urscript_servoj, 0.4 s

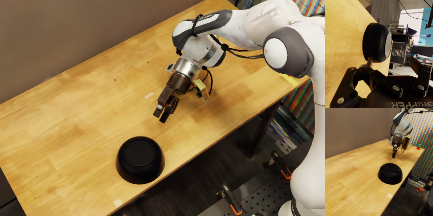R joints -17 41 19 -106 46 102 -53, 501 210 104, -42 82 -40, -17 36 92, 83. Camera -84 556 1181, 48 -29 -83, -52 -86 0
servoj([-0.2904, 0.7211, 0.3237, -1.8414, 0.7943, 1.7843, -0.9257])
rq_move(0)

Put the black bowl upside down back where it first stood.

halt
